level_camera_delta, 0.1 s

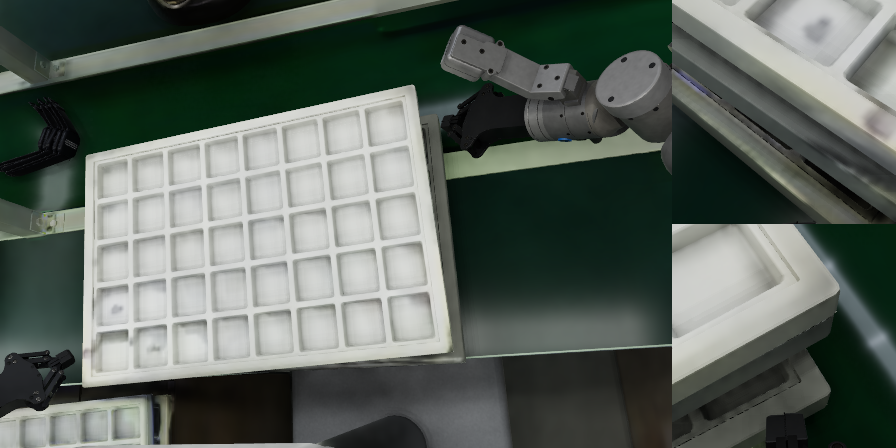R -30 671 316, -73 62 29, 37 0 93, 0. L -578 680 26, 55 62 57, 72 0 -69, 0. Camera 755, -25 93 27, 97 26 0

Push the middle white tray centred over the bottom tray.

R491520496500499500500 L511518498499498500500
